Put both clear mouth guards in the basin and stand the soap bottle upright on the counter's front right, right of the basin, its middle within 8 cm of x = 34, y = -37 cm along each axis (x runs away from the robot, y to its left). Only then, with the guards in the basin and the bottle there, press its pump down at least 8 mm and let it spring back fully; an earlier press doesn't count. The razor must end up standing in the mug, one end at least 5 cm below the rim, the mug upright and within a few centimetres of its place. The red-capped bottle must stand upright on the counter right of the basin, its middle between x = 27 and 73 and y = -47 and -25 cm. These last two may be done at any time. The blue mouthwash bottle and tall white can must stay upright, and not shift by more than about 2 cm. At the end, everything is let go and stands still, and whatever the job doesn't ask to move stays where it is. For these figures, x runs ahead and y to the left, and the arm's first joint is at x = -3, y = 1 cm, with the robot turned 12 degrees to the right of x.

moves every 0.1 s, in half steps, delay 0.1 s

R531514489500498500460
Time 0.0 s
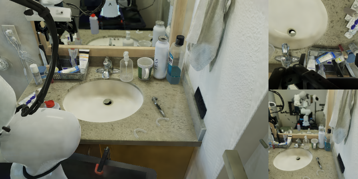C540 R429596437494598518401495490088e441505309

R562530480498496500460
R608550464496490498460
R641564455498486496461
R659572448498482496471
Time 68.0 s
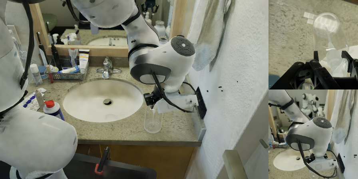C540 R528644398493596528404501473046e458507329

R488412495451504489500
R486422495455504490500
R491436491461506490500
R495462486474506494460
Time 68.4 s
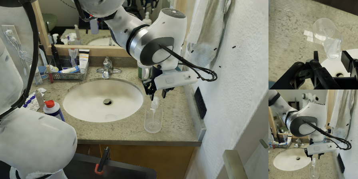C540 R526633400498600507404501472046e456506324

R500480482482506496460
R502490478488506499460
R502492478492504499467
R502494480492504499477
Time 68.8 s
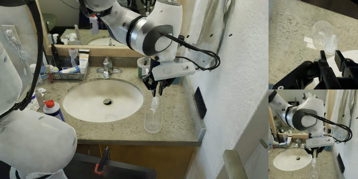C540 R526631400499600503404500473018e455506324

R502494482492504497487
R499492488494502497500
R499492494
R496494498
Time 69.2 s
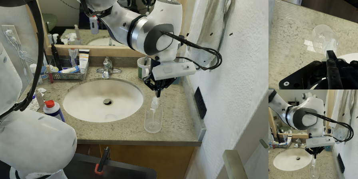C540 R527631399500600500403500474000e455506324

R498496498
hold
hold
hold
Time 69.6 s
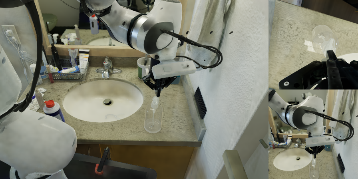C540 R526630398500600500403500474000e455506323

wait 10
R502514504
R504528504
R504542504
R503552506
R504558504500500502500
R500560502
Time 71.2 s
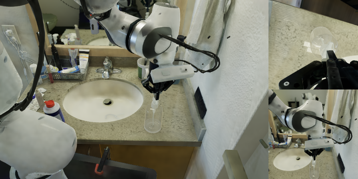C540 R526634397501600498403500474000e456506324

R500558502500500504500
R496564498
R496560498
R496554498
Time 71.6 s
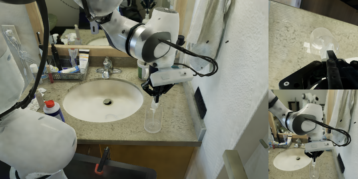C540 R526637397500600498403500474000e456507327

R496552498
R496550498
R496550496
R496550496
R496550496
R496550496
R496520496
R496490496
R486434501498500504540
R474382504498500504540
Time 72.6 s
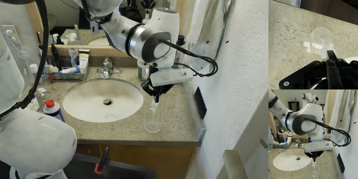C540 R526636397500600499403500474002e456506325

R432366522498500502540
R396362541500502500540
R355392549498502500540
R331422551496502500540
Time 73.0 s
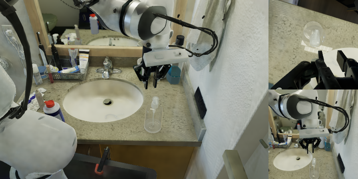C540 R516619401499600498404498474036e451505315

R318460539494502497540
R311488529492502497538
R308508514492502497529
R309518506492502497520
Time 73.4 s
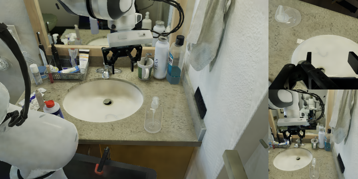C540 R485612409502600494404500473077e445505307

R307528498492502499510
R304534492492504501500
R302542486492504503500
R305550480492504503500
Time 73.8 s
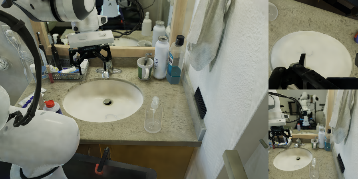C540 R457617409505599490404502473088e442506305

R309562476492504503500
R314572475492504503500
R339586479493504505500
R363596481493506505500
